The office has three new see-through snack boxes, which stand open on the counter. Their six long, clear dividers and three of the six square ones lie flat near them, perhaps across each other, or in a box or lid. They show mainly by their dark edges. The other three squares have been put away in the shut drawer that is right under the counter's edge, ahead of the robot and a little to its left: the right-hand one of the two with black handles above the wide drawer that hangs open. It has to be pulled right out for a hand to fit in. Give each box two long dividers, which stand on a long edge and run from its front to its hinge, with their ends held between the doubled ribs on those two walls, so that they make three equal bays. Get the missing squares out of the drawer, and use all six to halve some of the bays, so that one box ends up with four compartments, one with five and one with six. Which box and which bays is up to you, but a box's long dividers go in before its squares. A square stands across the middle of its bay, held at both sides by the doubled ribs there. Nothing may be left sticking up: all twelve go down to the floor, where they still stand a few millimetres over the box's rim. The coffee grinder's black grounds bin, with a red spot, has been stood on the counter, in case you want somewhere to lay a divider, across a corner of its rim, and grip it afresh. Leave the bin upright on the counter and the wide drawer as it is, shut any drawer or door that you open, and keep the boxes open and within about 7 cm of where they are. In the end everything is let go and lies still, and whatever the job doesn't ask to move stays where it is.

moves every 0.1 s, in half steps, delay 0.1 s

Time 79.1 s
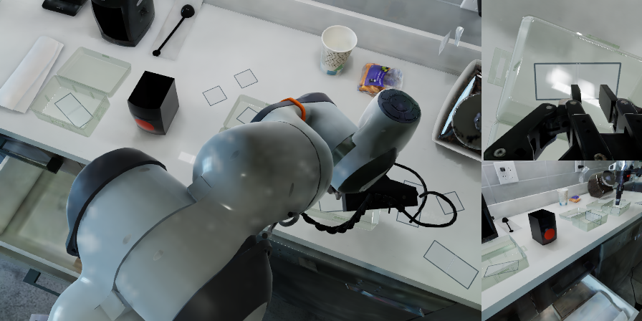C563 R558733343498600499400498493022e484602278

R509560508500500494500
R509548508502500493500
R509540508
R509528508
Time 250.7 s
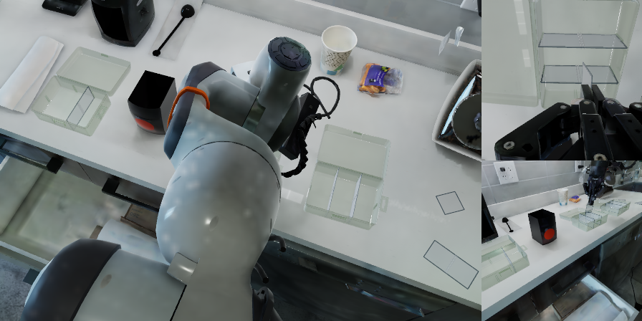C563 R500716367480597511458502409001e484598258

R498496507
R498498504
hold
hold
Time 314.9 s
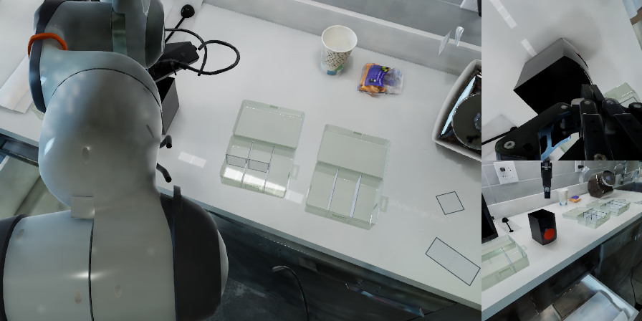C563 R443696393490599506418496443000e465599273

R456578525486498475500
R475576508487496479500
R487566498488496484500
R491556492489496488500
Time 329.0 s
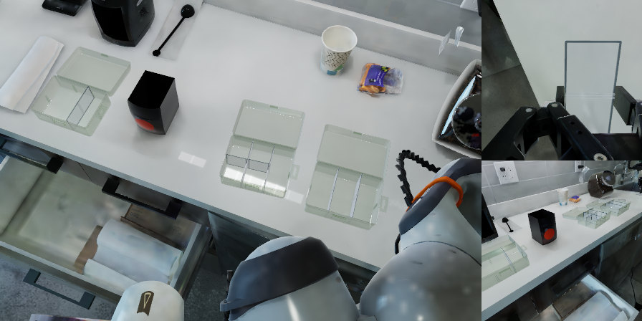C563 R617728309499600499565501576050e518616256

R463476564513470502490e489490491
R452466576514462501490e484486490
R439456588517456501490e478482487
R427448596518450500490e473476487
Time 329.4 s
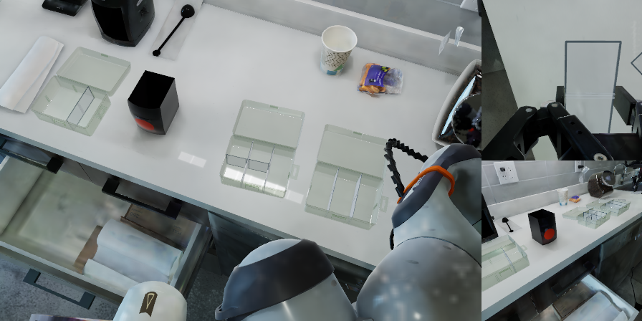C563 R611724321498600505551496586050e517615255

R413438601517442498490e467472486
R401430603517436495490e460468487
R390424605516430494490e453464488
R377420602517426493490e448462490
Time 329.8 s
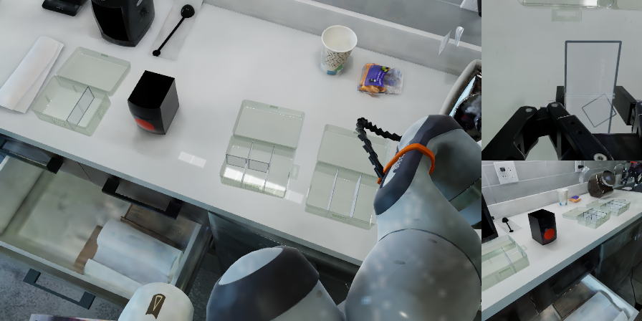C563 R598714340497599515522486597050e513612253

R367420600515422490490e444462491
R356420594514418488490e440460492
R347426589511416485490e437460494
R339432580508412482490e434460497
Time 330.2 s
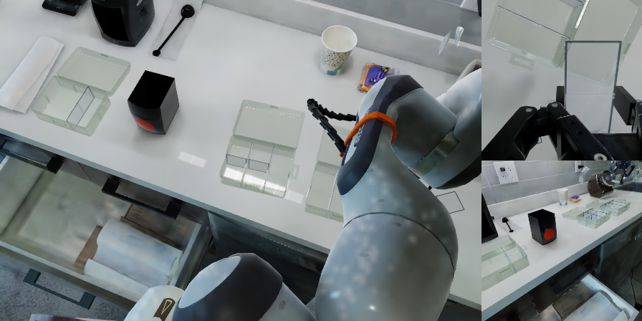C563 R577700359494597523481477595050e507608251

R334440571507410481490e431462500
R327452561504410480490e429464501
R327464551501408477490e427466505
R326478541499408477490e426468506
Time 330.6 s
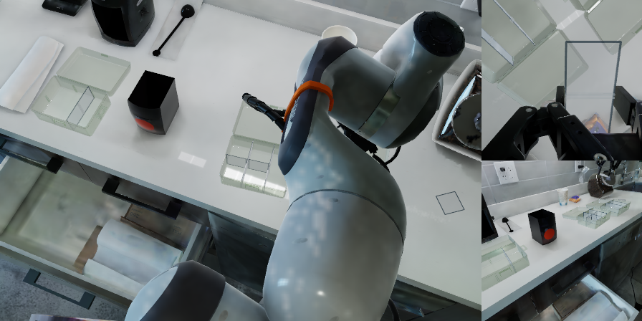C563 R550689372493597524438477575050e498603250

R328490531499408477490e426470509
R331504523496410477490e428474512
R339518514494412478490e430476514
R345528505493414480490e434480515
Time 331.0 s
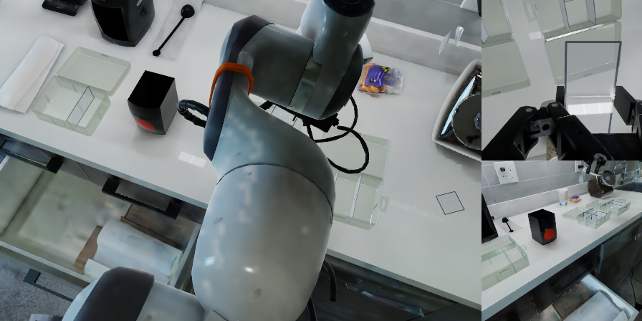C563 R518687378495598520406488532050e487599252

R351538497490416482490e439484516
R362544491488418484490e442486516
R371550483488422486490e448490516
R382552478488426489490e451492514
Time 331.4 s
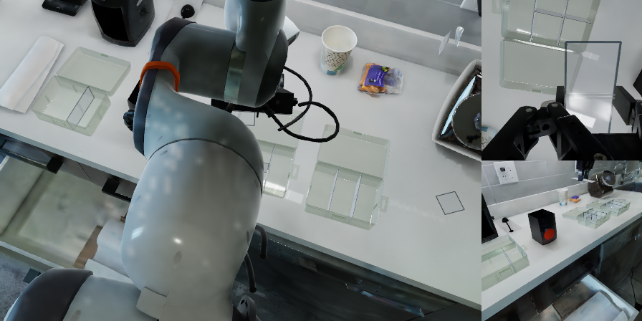C563 R497691378497599513400498496050e479597253

R394552473489432491490e455492513
R406552471488438492490e460494512
R417548469489444494490e465496509
R428546470489450496490e471498509
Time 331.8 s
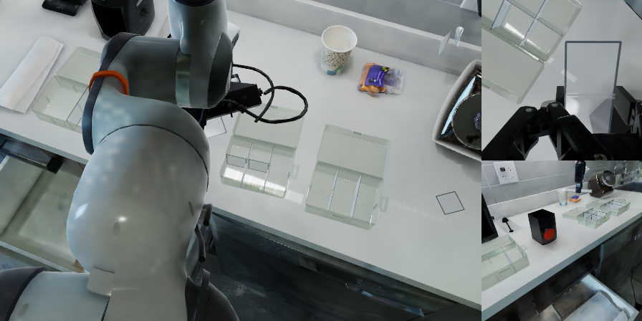C563 R480699374500600506407502464050e473596256

R441540472490456498490e477498507
R455532476492464499490e481498506
R467524481494472502490e486498502
R480516486497482503490e490500501
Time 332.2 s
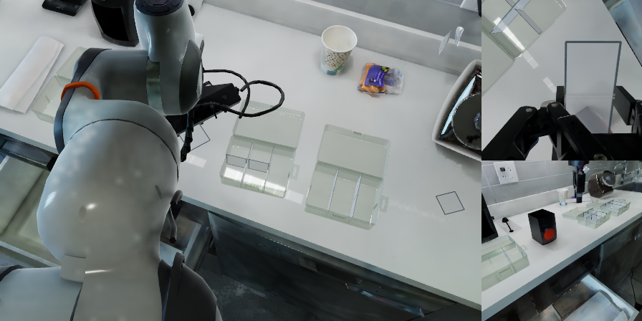C563 R471705370502600501416502446050e470596257

R492508491498490504490e496500498
R499502496500494503490
hold
hold
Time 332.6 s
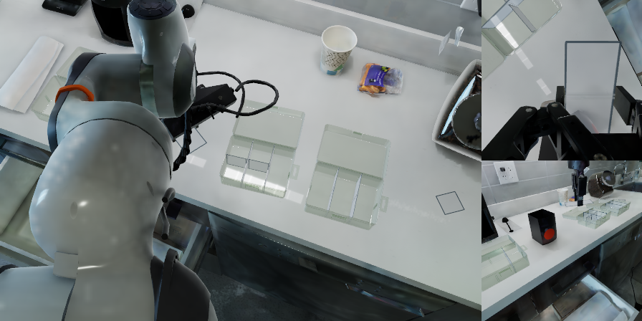C563 R470706369502600500418502443050e469596257

hold
R473496521
R446494542
R408490578
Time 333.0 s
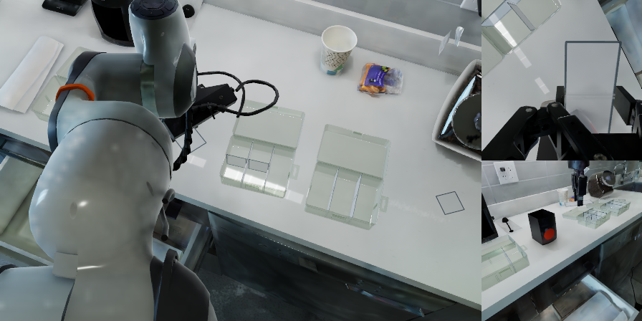C563 R468706370501600500419501442050e468596259

R381488607
R366488626
R361492633
R383504616496506498490
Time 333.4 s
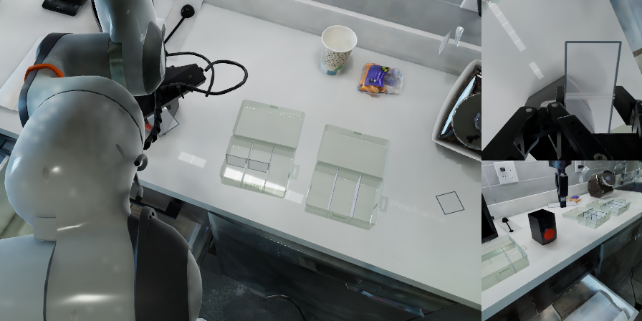C563 R449703383499600502420501440050e463597269

R407514600496506498490
R446530569497506497490
R472540543497506497490
R487534525497506497490
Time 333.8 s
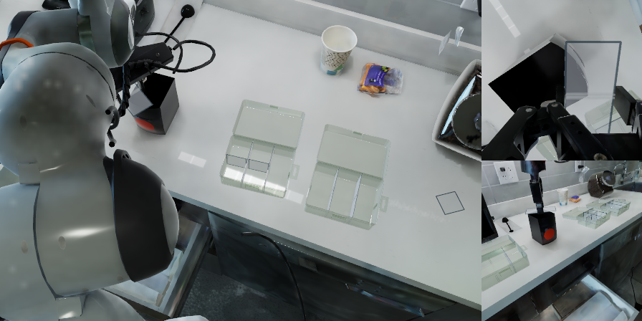C563 R438707394500600500420500440050e458600281

R492526518500506497490
R492516518502506499490
R492512518504506499490
R493510519504506499490
